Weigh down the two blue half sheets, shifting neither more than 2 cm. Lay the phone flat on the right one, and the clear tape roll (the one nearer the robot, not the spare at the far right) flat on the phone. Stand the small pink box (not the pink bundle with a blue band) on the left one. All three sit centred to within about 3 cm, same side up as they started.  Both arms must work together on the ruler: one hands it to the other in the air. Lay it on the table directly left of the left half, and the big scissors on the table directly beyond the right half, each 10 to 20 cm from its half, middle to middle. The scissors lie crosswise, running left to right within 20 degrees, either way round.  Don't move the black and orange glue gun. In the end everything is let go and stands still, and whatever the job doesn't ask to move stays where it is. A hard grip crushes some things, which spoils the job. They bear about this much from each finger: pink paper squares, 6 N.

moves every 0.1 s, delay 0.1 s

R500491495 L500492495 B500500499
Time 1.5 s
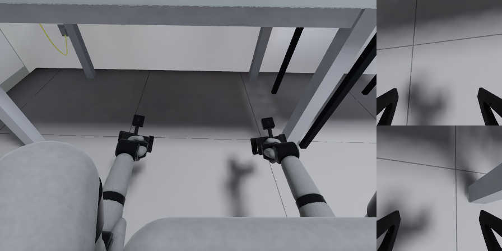C546 R587664381513568572598480502089e577608264 L448661383488567573598521496089e457608265

R502483490500500501500 L500486490500500498500
R502468481501500504500 L499473480499499496500
R505459471500501505500 L497466470498499495500
R504454467500501505500 L499459469499499495500
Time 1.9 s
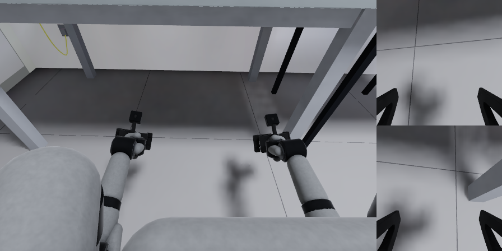C546 R587651375510568573599485500089e579609258 L448649377490567574599517498089e455609259

R500455467500500505500 L500461468499500495500
R500455468500499505500 L501461468499500494500
R500454468500500505500 L501461468499500494500
R500452470500500505500 L502459470500500494500
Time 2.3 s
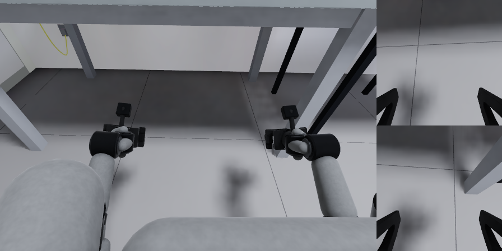C546 R588630362506568573600492499089e582610249 L447630365494567574600510500089e453610251

R497451472501499505500 L503458471500500495500
R494449478501499504500 L503456475499500495500
R499449484498496502500 L505454480500500495500
R501466493499497500500 L498470488
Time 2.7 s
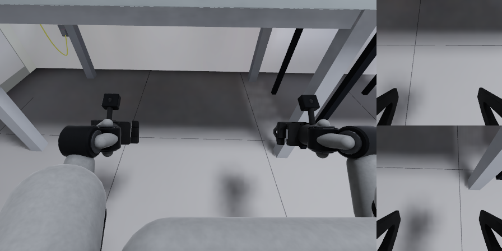C546 R585613352497569572600502503089e589605245 L449613354500567575600501500089e450607246

R502479497502502497500 L496488496
R496484496500500500500 L500490495
R498484495500501499500 L499490496e512477493
R498475498501499499500 L500481497499499499500e516478496
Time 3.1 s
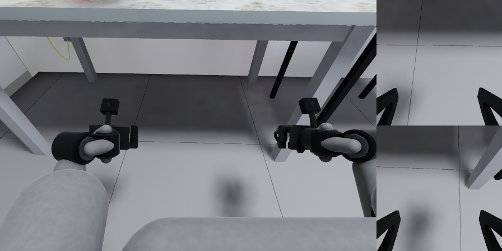C546 R583615354499568574600500501089e590604244 L445617356497566575600504500089e442605244

R497484495500500499500 L504486496499499497500
R497477496 L504480495
R497473497499498501500 L502476494
R498476497500499500500 L499482496e503473494
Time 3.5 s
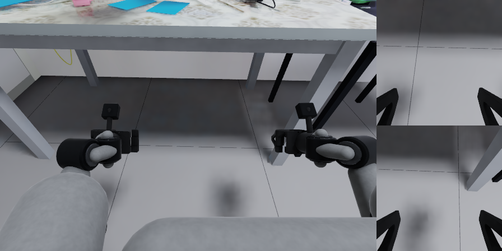C546 R581614353497568573600501503089e590598243 L446616355499567574600501501089e445601243

R497475498500499499500 L500478498499500499500
R497483497500500499500 L501486498
R497477498 L502481498
R496474499499498500500 L502478496499500498500e508477498
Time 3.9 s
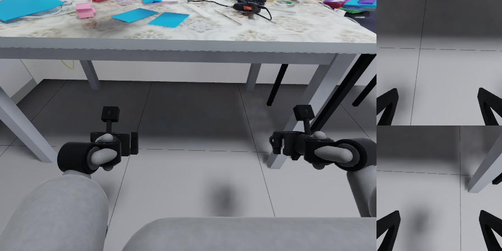C545 R580615354496568573600501504089e593597243 L447617355498566575600501502089e448601242

R497478499500499499500 L502483498e509477497
R495475498 L501481497
R493461502499496501500 L503464497498499499500
R495467501500498500500 L502470499
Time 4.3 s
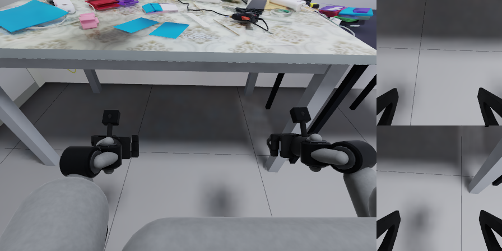C547 R574619346494570571600503506089e588600236 L445622349500568574600499502089e444605236

R499477501502501497500 L498483501
R495471500499498500500 L499474499
R495473498499499500500 L501480497e514475498
R500477502503502498500 L500485500e516480497
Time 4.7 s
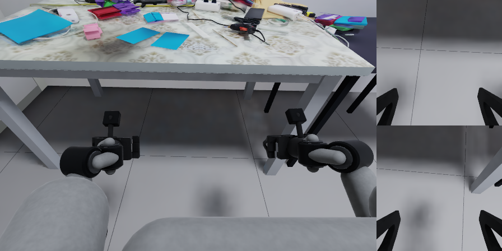C546 R575618349493569572600501508089e591599238 L445622349496567574600502504089e447604236

R494471501500498500500 L503473499499499498500
R494475498499498500500 L504477498
R500478501502501498500 L501484501
R496470502499498500500 L501471501500499500500
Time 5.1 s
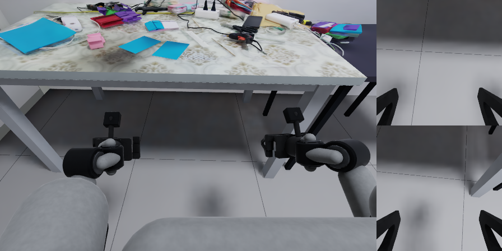C545 R571621350493570571600501508089e589600241 L445625352498567574600500503089e447606239

R494475499499499500500 L499480498
R498479502 L500486500
R494471502500498501500 L501472500499499500500e510479505
R495475500500499500500 L500480498e511478501
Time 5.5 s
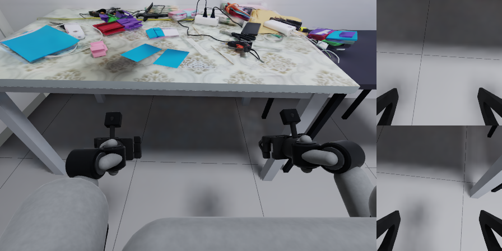C545 R571617350491571570599502511089e590596241 L446621351496569572600501505089e450601239

R497480501502501498500 L502485501
R494471501499498500500 L503471502
R494474499499498500500 L501480498
R499478502502501498500 L500487500
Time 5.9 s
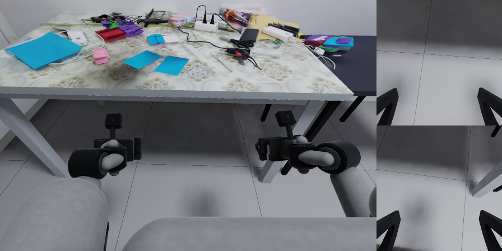C546 R567619348491570571599501512089e588598238 L444623348495568573600501506089e452605236

R495470502500498500500 L501472501500499499500e509478504
R495475499499499501500 L502481498e510477501
R499479501502501498500 L503486500
R496470502500498500500 L503472500499500499500
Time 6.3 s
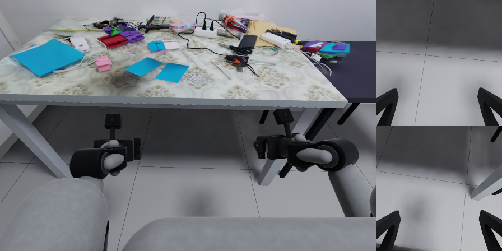C545 R569619348489571570599501514089e593597240 L449623349494568573600501507089e458604236

R494475499499498501500 L502480497
R500479501502501498500 L501486501
R495471503500499500500 L500472502500499500500
R492475498499499500500 L500479498
